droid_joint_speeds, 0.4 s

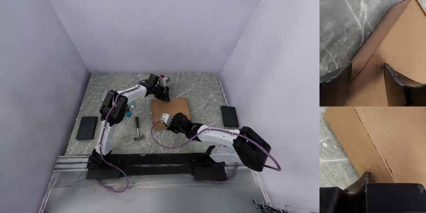R joints 48 74 25 5 -1 -23, 214 -86 46, 48 55 -68, 87 -41 28, 0. L joints -33 130 99 -16 28 -8, 419 -68 67, 24 -72 -65, -66 -61 44, 51. Camera -124 5 855, 52 -3 -86, -2 -100 2

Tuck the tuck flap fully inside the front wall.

[-0.01, -0.01, 0.01, -0.02, -0.02, -0.02, 1.00, 0.00, 0.00, -0.01, 0.00, 0.00, 0.00, 0.44]
